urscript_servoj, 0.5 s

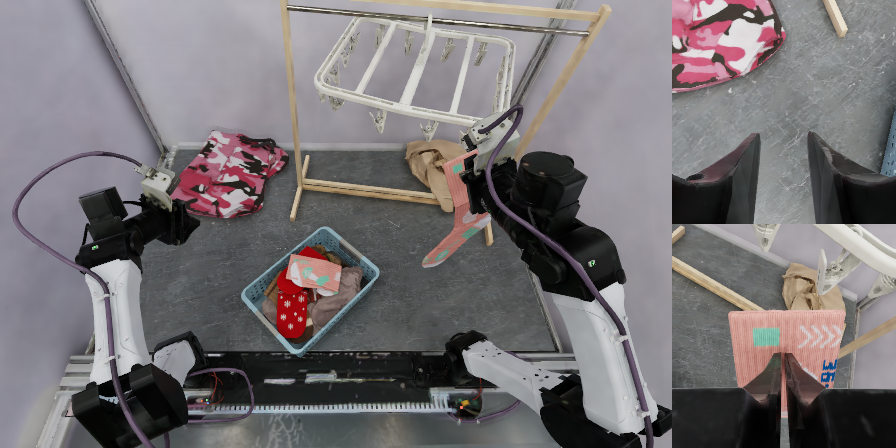R joints 24 52 89 -51 13 -17, 237 -248 431, 95 19 -24, 27 -90 34, 2. L joints 24 53 52 -35 43 27, 278 312 237, 81 -39 -43, -43 -90 1, 32. Camera -193 1 891, 57 -2 -82, -1 -100 2
servoj([0.4248, 0.9101, 1.5539, -0.8962, 0.2319, -0.2963]) # right
rq_move(248) # right
servoj([0.4228, 0.9231, 0.9043, -0.6151, 0.7519, 0.4701]) # left
rq_move(160) # left

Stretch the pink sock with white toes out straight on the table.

servoj([0.0101, 0.8275, 1.4746, -0.9922, 0.0252, -0.3384]) # right
rq_move(255) # right
rq_move(162) # left
